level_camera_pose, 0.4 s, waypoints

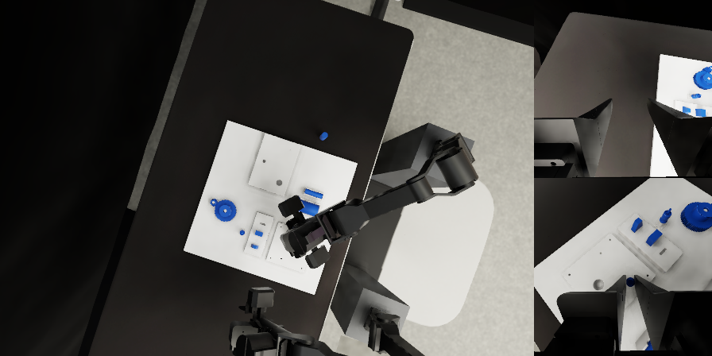R 61 1160 -111, -47 85 -24, -46 0 89, 9. L -64 1060 -305, -57 82 7, 12 0 99, 50. Camera 1196, 0 100 4, 100 0 0
R515790222453585476454500589009 L484765174443582507512500599050

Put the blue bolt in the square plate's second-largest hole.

R515790222453585476454500589022
